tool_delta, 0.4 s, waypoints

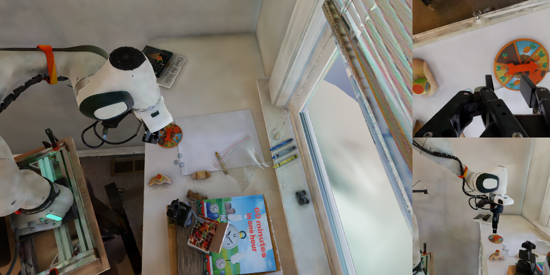R -144 762 401, 4 100 2, 20 -2 98, 38. Camera 850, 1 89 46, 100 -1 0

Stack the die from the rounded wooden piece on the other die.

R478405506504503513499
